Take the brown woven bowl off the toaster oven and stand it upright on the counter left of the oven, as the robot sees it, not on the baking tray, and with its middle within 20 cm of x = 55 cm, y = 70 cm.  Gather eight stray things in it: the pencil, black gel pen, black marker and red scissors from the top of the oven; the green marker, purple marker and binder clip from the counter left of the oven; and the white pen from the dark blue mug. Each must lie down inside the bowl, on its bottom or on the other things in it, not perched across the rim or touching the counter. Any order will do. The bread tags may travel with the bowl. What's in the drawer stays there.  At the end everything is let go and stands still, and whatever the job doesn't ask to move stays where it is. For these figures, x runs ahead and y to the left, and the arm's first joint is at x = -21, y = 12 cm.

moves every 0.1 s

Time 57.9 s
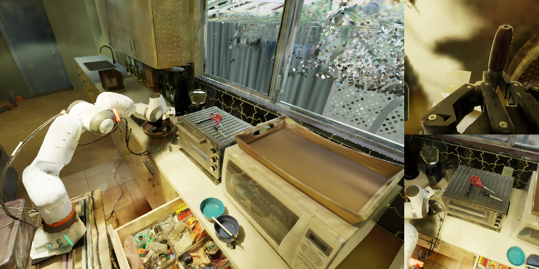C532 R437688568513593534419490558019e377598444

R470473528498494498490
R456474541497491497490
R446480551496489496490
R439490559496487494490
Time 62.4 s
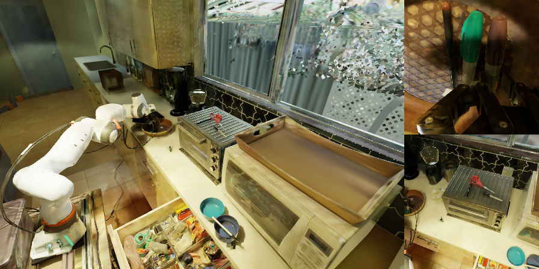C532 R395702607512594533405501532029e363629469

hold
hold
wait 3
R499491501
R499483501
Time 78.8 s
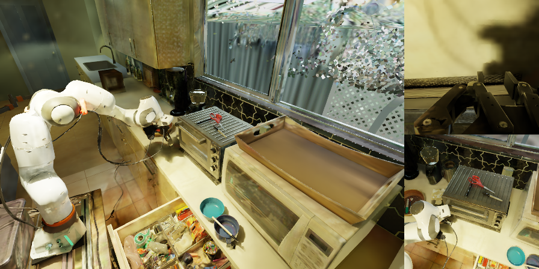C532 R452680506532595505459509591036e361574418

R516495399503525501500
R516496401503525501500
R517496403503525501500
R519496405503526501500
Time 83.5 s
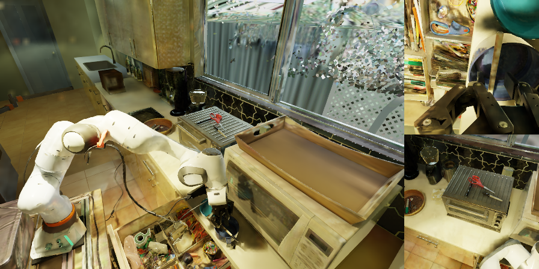C532 R522692376516596477575503566036e398594405

R501505502501498497500
R500504503
R499503503501499498464
R499502503501499498464
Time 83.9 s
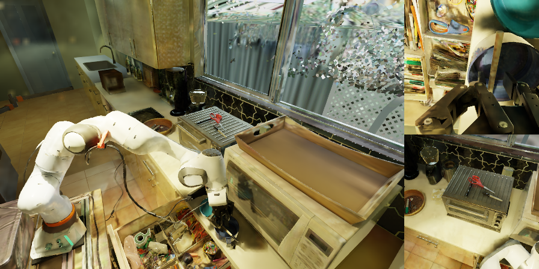C532 R523693376517596477575503567028e398595405

R499502503502499498467
R498502502501499498477
R497501501501499499487
R495500501501500500493
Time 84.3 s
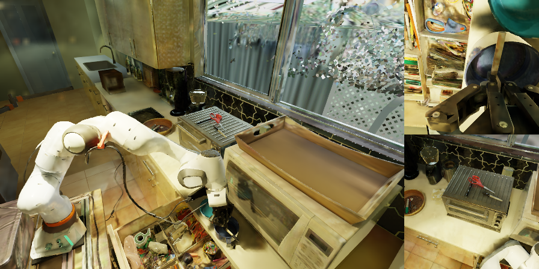C532 R524693376519596478574501567007e398594404

R495500502501500501493
R495500501501500501493
R496500501
R497500501
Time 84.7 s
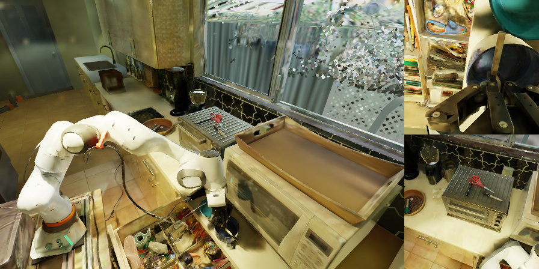C532 R523693376519596479574501567007e398594404

R498500501
hold
R499494500
R500487500
R500475500
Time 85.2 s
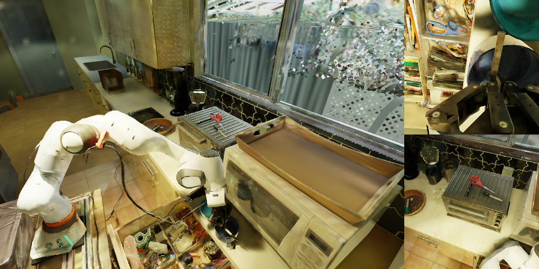C532 R522693376518596479574500567007e397593404

R500464500
R501458500
R502456499
R503462498
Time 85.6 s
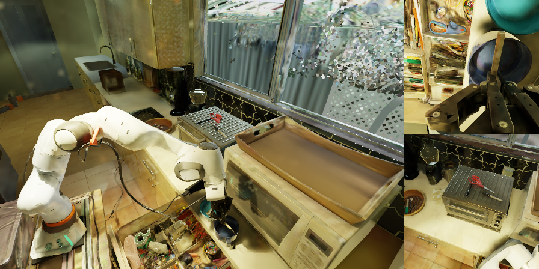C532 R521683377519596481574499567007e394590403

R504470497
R505481496497500501493
R505488495496500501493
R506492494496500500493
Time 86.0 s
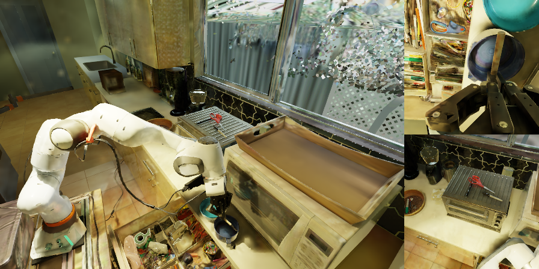C532 R521679378519597482574498567007e392588402

R506493494496501500493
R506493494496501500493
R506493494496501500493
R505494495496501500493
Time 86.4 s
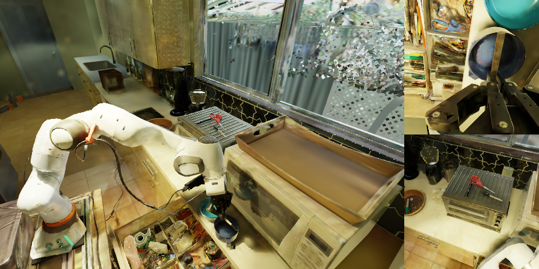C532 R521678377519596481573499568007e392588402

R505496496497501500493
R504499498
R504502499
R503504500
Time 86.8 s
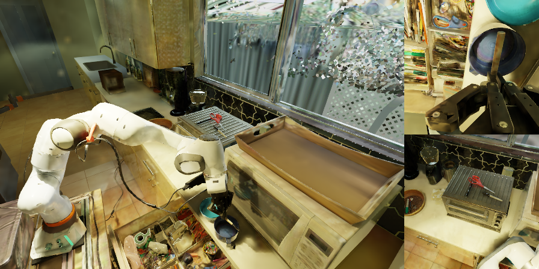C532 R522676376519596479574501567007e393589403

R502503500
R501502500
hold
hold
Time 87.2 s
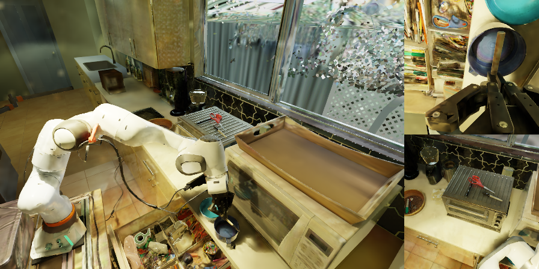C532 R523677376518596478574501567007e393589403

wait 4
R492500510500497500493
R485500520500494500493
R473500537501489500493
R461500550501484500493
R449500564502480500493
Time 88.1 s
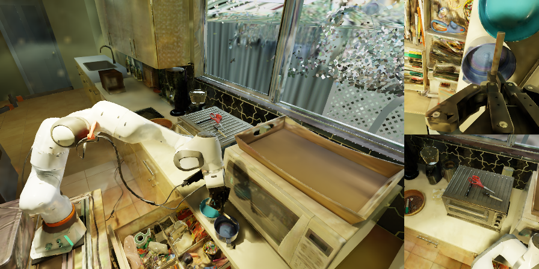C532 R519678385519596478568503573007e389586405

R439500572502476500493
R432500578503474499493
R429500579503472499493
R427500579503472499493
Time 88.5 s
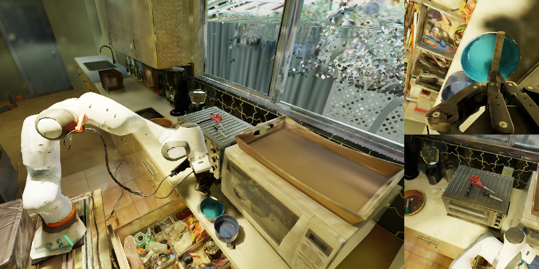C532 R505678408523596483550504586007e377578406

R427500577503472499493
R428499576503472499493
R429500575503472499493
R431499574503472499493
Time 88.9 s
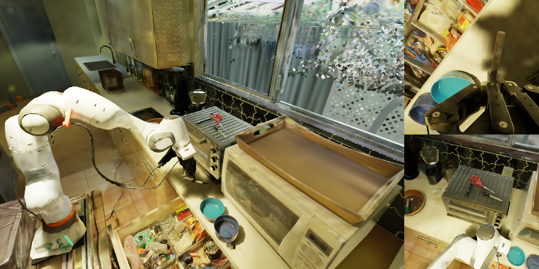C532 R487679432526596490527503596007e365573405

R432500573502472499493
R434500573502472499493
R435500572502473498493
R436500572502473498493
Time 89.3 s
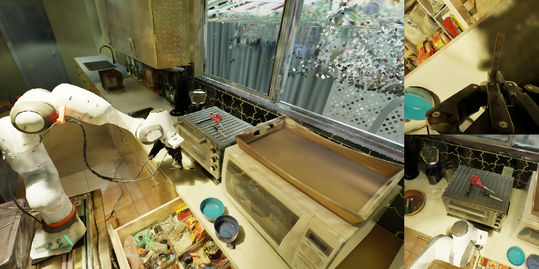C532 R470679456527596497503502600007e358570404

R437500572502473498493
R440499572501473499493
R442499573501473499493
R446500575502473499493
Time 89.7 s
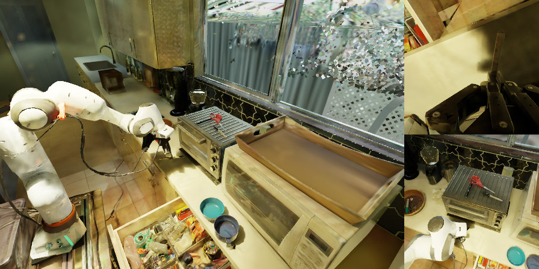C532 R453679480527596504478502597007e354570405

R449500577502473499493
R453501579502474499493
R457503583502475500493
R462504588502475501493
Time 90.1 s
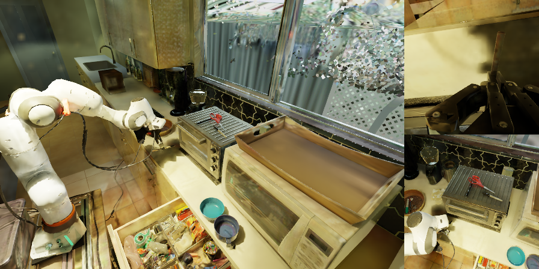C532 R438678502526596510455503589007e353570410

R465505591502475501493
R469506594502476501493
R471506595501476502493
R473506597501477502493
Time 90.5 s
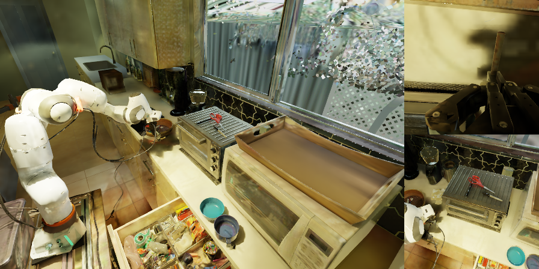C532 R427679528524596517435502576007e357574421

R475506598500477502493
R477506599500477502493
R477506600500477502493
R478506601500477502493
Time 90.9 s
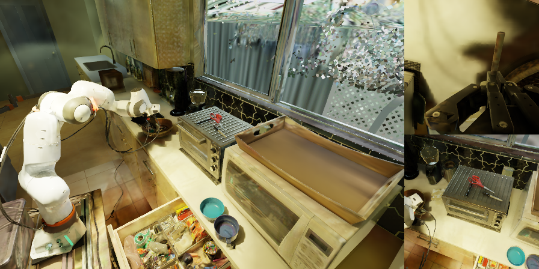C532 R419679554520596522421502561007e362583435

R479506602500477502493
R480506602500477502493
R480506603501477502493
R485518590501481502493
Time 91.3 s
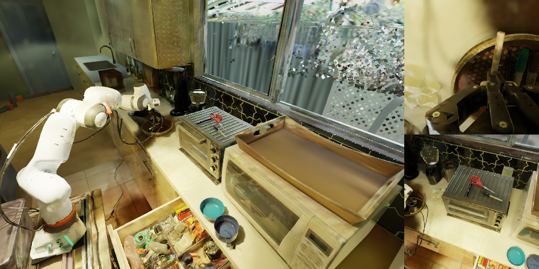C532 R410681579513596523410502543007e366598451

R490530579502484501493
R498537557503489501493
R503544536502493500493
R505539521502495500493
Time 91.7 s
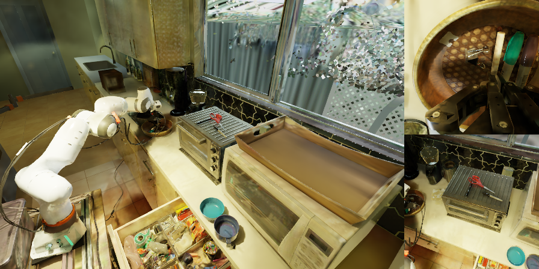C532 R408693593510596524406501534007e368616463

R504530513502497500493
R502518512503497500493
R501511510503497499493
R501505509503497499493
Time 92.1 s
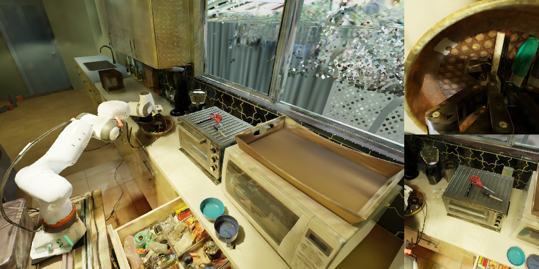C532 R409700594510597524406501534007e368621465

R500502509503497499493
R500499509503497499514
R500498509503497499510
R500499508503497499510
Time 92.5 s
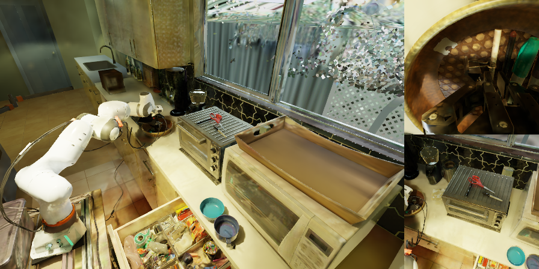C532 R409701595510597524406501534016e368622465

R500499508503497499500
R500500507502498500500
R500500505
R499500503
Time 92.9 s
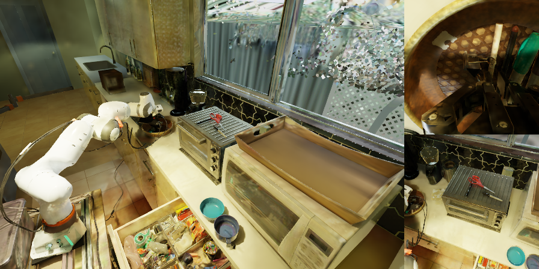C532 R409700596510596526405501532016e368623465

hold
hold
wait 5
R500491499
R500483499
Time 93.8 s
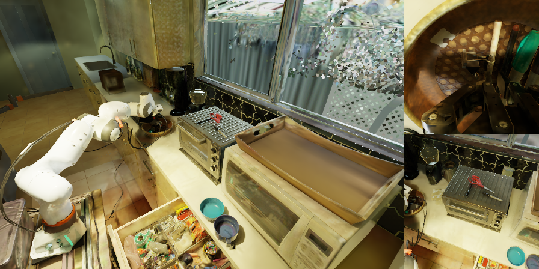C532 R409700597510596527405501532016e368623465

R501465498
R501450495
R510435482499498500523
R519426470499496499523
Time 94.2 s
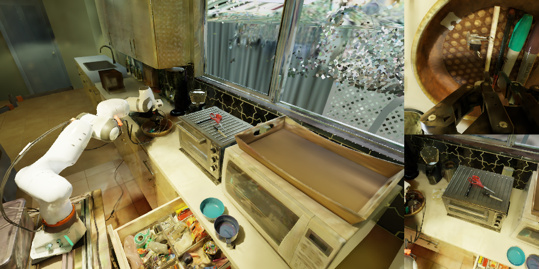C532 R411687598511595529405502532024e369620464

R532426454499494499520
R540431441498493498511
R543437431497492498500
R542441427497492498500
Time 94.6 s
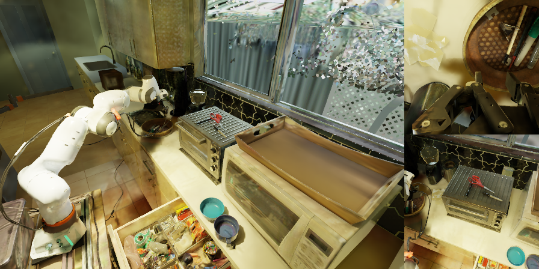C532 R427665588514594533403505526040e372607455

R539443426497492498500
R536444426497492498500
R535444427497491498500
R535444428498491498500
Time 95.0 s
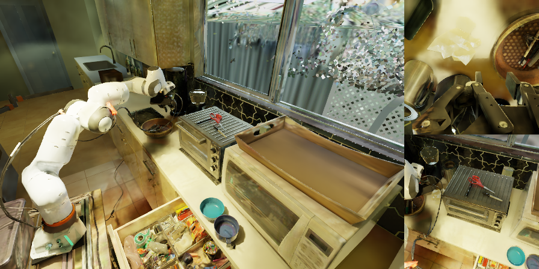C532 R443646571515593534402509518040e375596443

R537447429498491498500
R539450429498491498500
R542456428499491498500
R544461428499491497500
